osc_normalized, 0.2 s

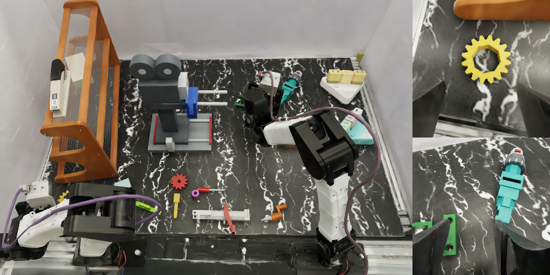R 508 -168 77, 92 -33 -22, -33 -94 0, 55. L 110 459 50, 82 17 -54, 19 -98 -2, 87. Camera -172 -4 921, 52 4 -85, 2 -100 -4

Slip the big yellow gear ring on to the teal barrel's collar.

[0.015, -0.021, -0.047, 0.007, -0.011, -0.043, -0.26, 0.000, 0.000, 0.000, 0.004, -0.004, -0.001, -1.00]
